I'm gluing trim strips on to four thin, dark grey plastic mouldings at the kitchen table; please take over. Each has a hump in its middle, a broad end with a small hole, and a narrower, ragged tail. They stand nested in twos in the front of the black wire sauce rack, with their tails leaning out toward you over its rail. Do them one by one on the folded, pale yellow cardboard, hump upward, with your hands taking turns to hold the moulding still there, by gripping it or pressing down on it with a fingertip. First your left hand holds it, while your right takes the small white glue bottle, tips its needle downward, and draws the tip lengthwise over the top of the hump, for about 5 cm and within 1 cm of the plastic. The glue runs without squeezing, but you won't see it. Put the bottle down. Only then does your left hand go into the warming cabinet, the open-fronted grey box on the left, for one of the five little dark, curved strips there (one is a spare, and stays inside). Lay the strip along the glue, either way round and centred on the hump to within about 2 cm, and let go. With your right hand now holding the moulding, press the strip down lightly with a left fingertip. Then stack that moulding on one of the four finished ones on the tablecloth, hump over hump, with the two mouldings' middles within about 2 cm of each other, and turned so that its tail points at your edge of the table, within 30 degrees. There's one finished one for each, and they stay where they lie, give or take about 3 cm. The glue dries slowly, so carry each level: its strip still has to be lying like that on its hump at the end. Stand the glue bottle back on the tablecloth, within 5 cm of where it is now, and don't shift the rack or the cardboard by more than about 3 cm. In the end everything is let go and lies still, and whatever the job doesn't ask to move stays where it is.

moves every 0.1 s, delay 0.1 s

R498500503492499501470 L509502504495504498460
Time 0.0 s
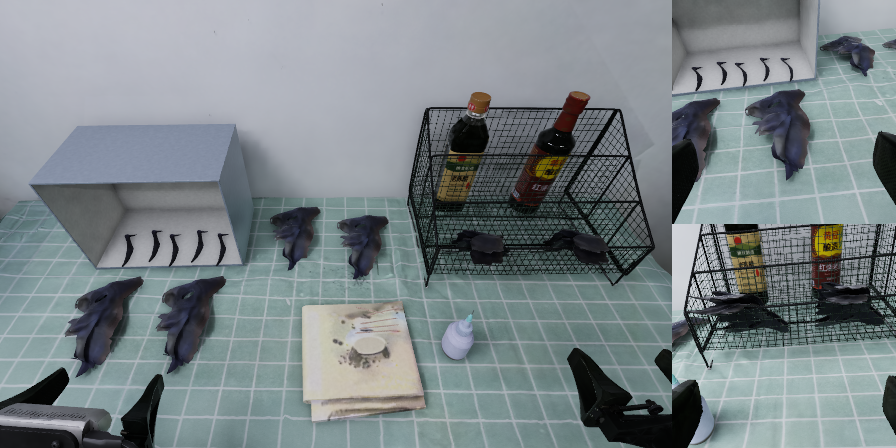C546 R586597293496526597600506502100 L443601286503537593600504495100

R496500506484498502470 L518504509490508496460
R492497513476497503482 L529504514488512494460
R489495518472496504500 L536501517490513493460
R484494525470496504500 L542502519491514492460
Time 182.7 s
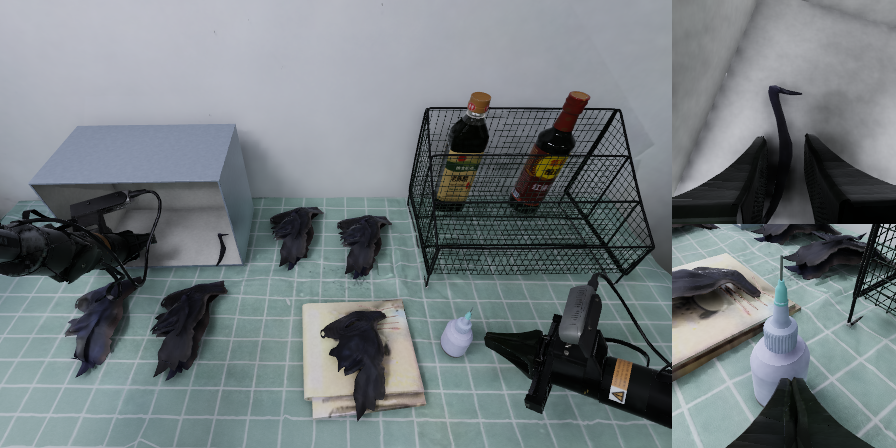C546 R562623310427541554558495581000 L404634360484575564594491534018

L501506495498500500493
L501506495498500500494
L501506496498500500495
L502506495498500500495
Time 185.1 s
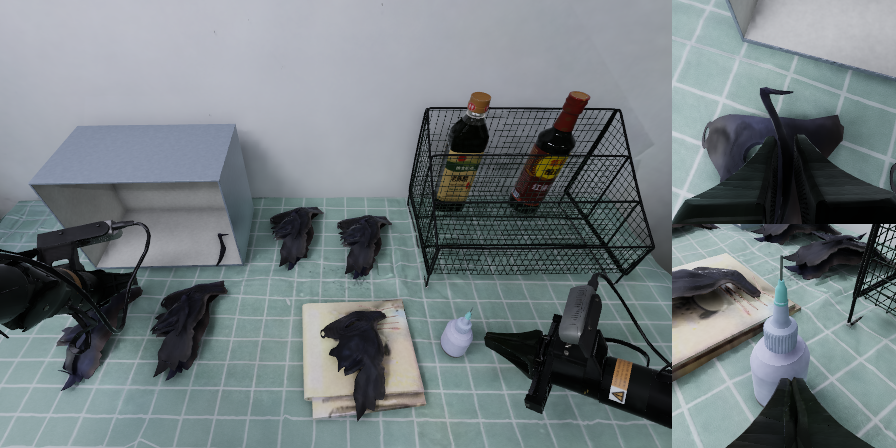C546 R562623310427541554558495581000 L409625329477582552593504536008

L496479510506500502500
L496485509505500501500
L497491507503500501500
L498496504
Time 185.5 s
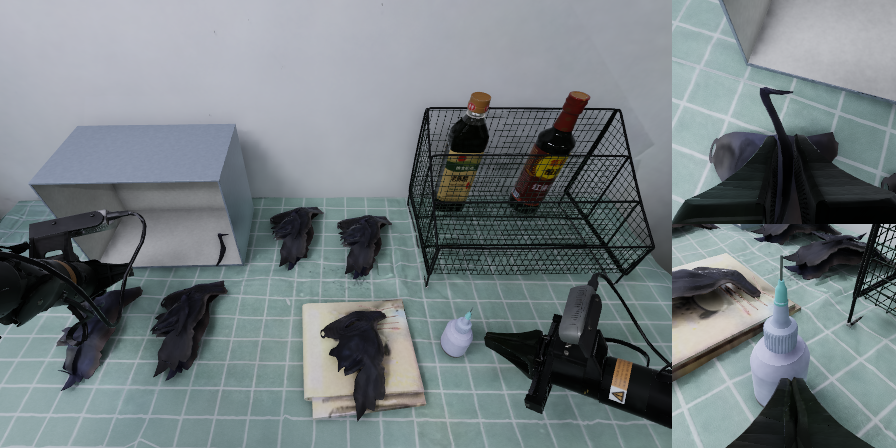C546 R562623310427541554558495581000 L408620332476579556593504536008

L500498502
hold
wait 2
L506495490503499498500
L506495490503499498500
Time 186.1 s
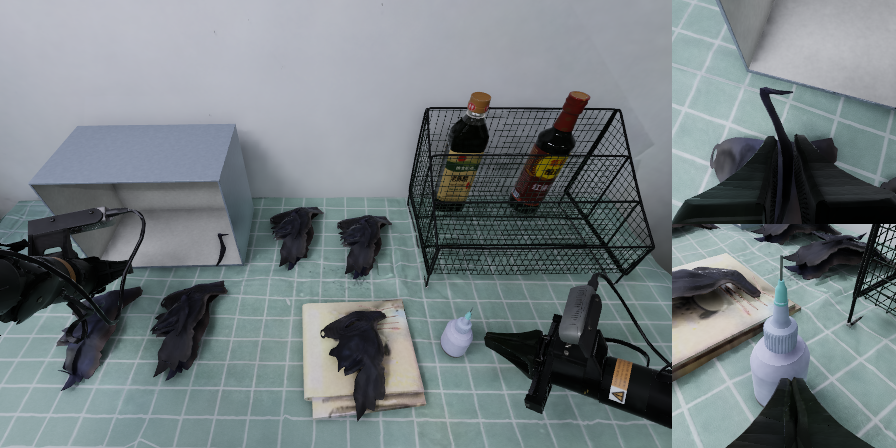C546 R562623310427541554558495581000 L408619332475578557593504535008

L505499491
L503504495
L502505496
L501504496
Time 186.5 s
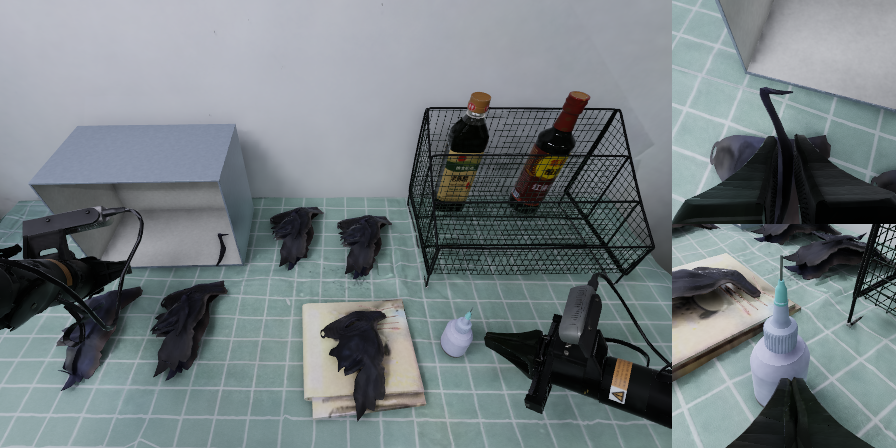C546 R562623310427541554558495581000 L409617331476577559594502535008

L501504496
L501504496
L500502498
hold
hold
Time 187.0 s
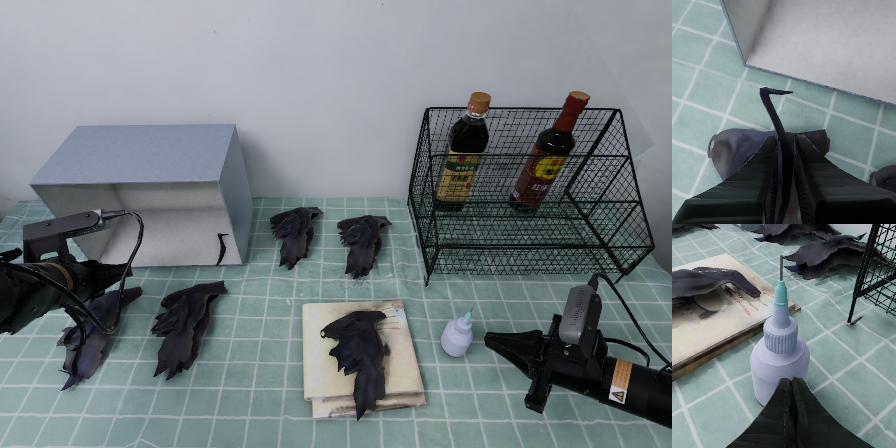C546 R562623310427541554558495581000 L410618330476578559593501536008

hold
L514496488504501494500
L516495487505502492500
L513495490503503492500
L506497496499504495500
L503499498497503497500
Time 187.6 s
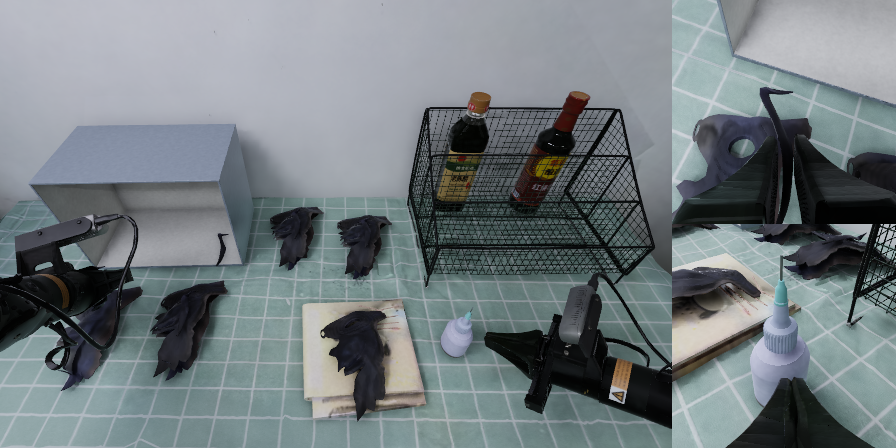C546 R562623310427541554558495581000 L413617327482576563593492536008

L501500499497502499500
L499498501
L497496503
L497495504
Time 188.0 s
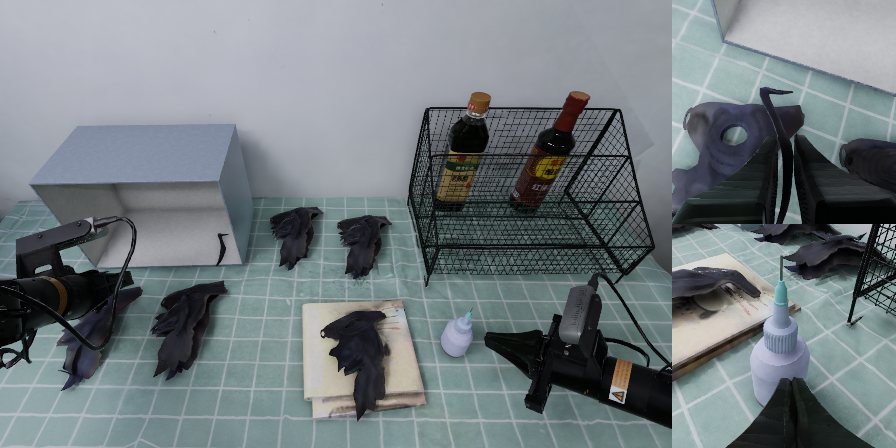C546 R562623310427541554558495581000 L415618325486578561593490535008

L497495505
L497496504
L498497502
hold
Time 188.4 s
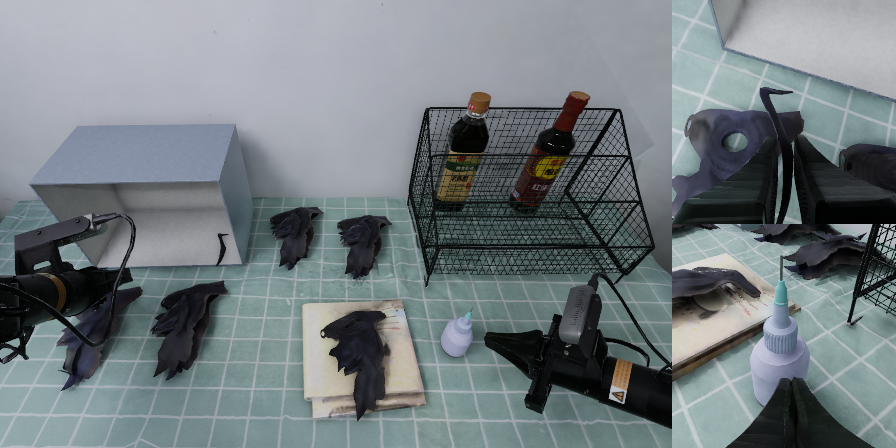C546 R562623310427541554558495581000 L414617326486577562594490534008

hold
hold
R500493502504500493500 L511493496501498507500
R499485504509500487500 L523487493502496514500
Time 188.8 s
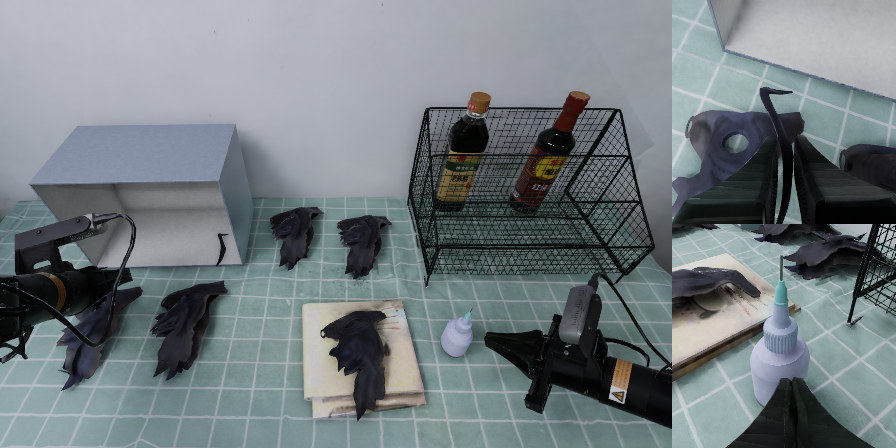C546 R562623310427541555558494581000 L414616327485577562594491533008

R500476507514502479500 L543487487501498515500
R499470508517503475500 L554492480499500513500
R500461511519507475500 L566497476496504508500
R501455514520509477500 L573500474495507504500
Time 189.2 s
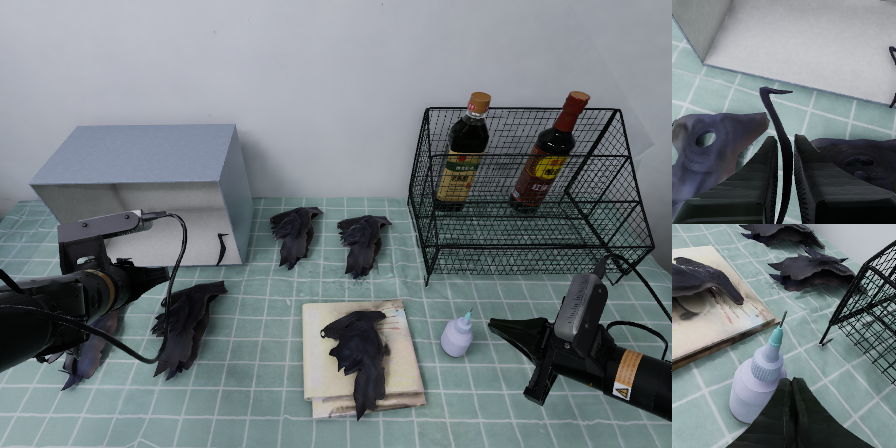C546 R561613312438545564555467577000 L430610325475572565595504532008

R502443517517514485500 L579502473493508502500
R502434520515518491500 L582502473492508501500
R500427524507520502500 L584504474492506500500
R497424526501521510500 L584509474492505499500
